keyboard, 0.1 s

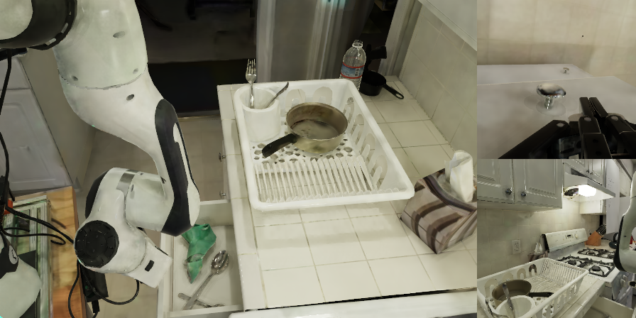R -210 785 510, 1 86 51, -26 -49 83, 1. Camera 706, 0 68 73, 100 0 0

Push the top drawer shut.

> d1 x1
